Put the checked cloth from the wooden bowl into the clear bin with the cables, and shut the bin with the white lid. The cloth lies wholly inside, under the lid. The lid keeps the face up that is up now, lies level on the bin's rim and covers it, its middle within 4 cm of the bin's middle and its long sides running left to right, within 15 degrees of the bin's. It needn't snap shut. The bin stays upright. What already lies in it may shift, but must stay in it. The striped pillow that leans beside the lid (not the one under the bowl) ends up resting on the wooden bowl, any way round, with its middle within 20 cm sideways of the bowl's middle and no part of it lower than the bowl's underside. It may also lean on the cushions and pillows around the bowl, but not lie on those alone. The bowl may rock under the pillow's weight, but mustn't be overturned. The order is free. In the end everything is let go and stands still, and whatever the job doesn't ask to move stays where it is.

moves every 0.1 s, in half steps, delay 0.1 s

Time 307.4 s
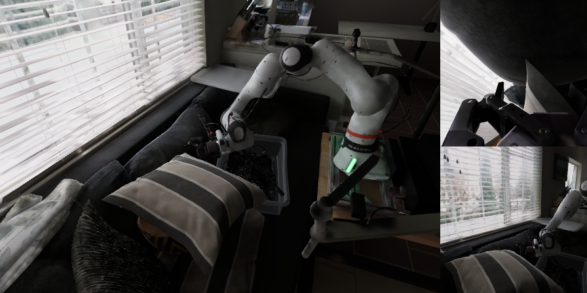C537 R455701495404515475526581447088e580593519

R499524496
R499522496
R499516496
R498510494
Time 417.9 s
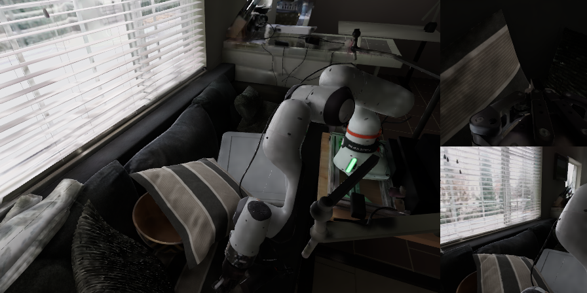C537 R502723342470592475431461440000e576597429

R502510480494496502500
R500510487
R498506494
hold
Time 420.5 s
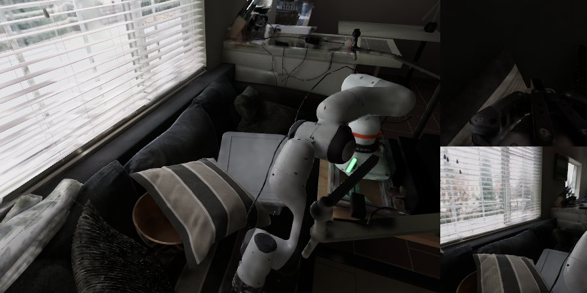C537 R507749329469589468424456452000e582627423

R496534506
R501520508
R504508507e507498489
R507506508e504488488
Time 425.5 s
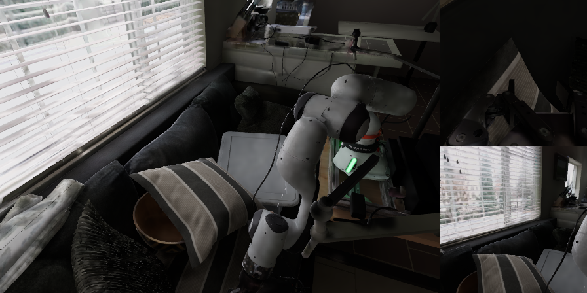C537 R515735338469590470422458454061e583601419

R489480474495498504500
R491488480
R494498487
R497504492
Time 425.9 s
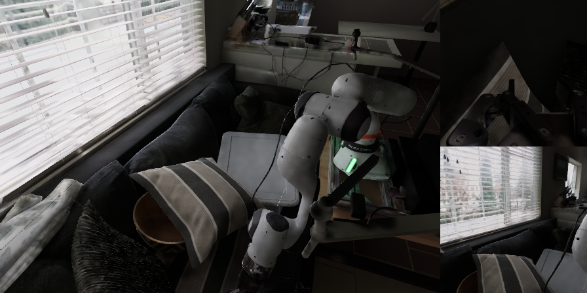C537 R513731335467589468423455454061e583600419

R499508496
R499508498
R499508498
R497508499
R497506499
R497504499
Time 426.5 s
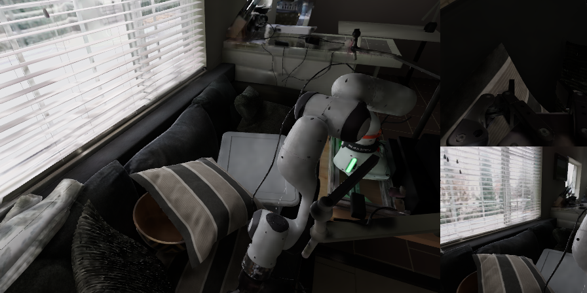C537 R513732334467589468424455454061e583601418

hold
hold
hold
hold
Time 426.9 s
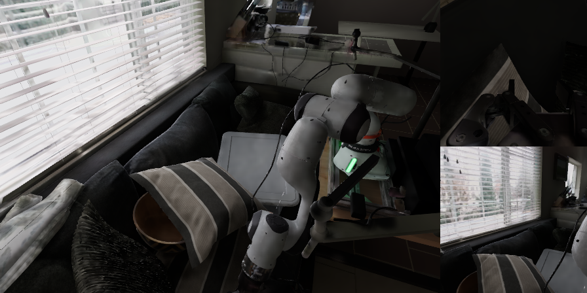C537 R513732334467589468424455454061e583601418

hold
R504486507
R508470510
R515438518500500500508
R524408528500500500508
R533384542502500499512
R539372552504500499506
R546368561506500498511
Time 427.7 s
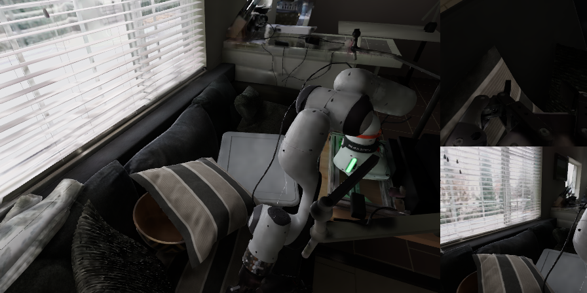C537 R513722334466588466424453455072e584593419

R551368563505500496506
R551376565505502496510
R552382567505502496505e544364544
R548408560505502496506
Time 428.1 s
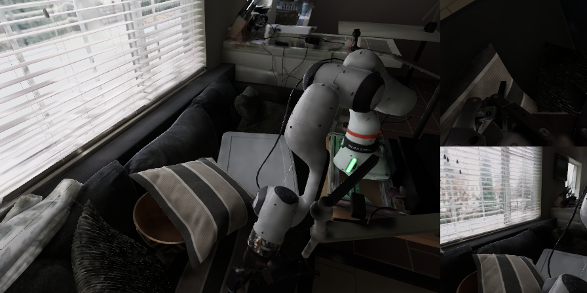C537 R516705337466587465424453455084e587577423

R544430555505500496500
R534458545505500496500
R528478539505500496500
R522488533505500496500
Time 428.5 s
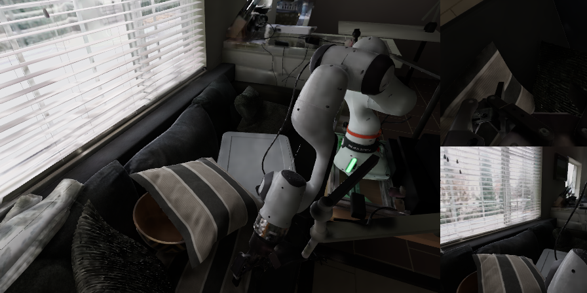C537 R520696341466587466424453455088e591567426

R518492528
R515490525
R511490521
R511488520
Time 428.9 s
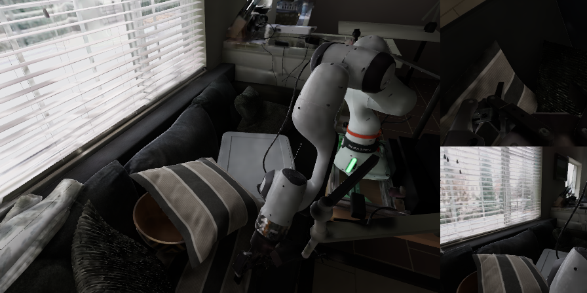C537 R521696342467588466424454455088e591566427

R507490515
R505494509
R503498503
hold
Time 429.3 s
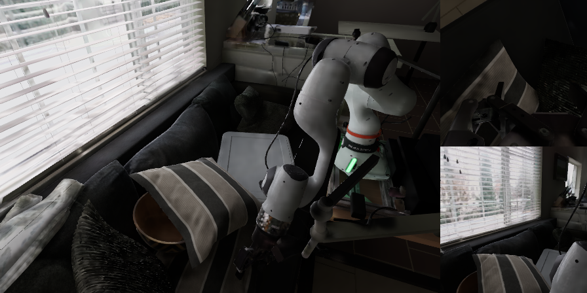C537 R522694345467589467424455454088e592563428

R499504496
R497504497
R497504497
R497504497
R497504497
R497504497
R497504497
R497504497
R497504497
R497504497
R495502497
R494502496
R494500496
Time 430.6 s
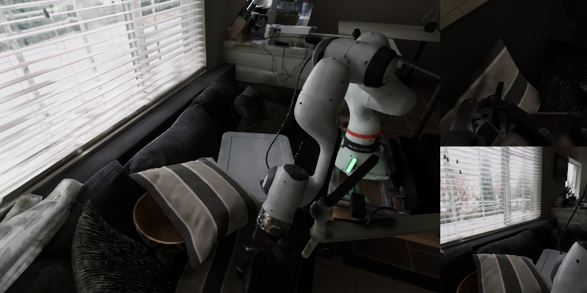C537 R523694345468589468423455454088e592563428

R494500496
R497500497
hold
hold
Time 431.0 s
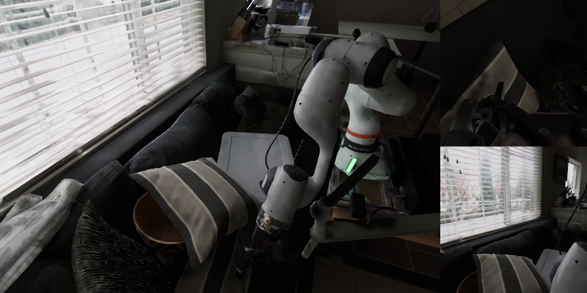C537 R522694344467589468424455454088e592563428

hold
hold
hold
hold
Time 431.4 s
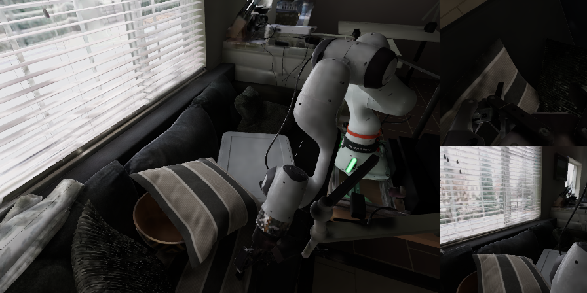C537 R522694344467589468424455454088e592563428

done
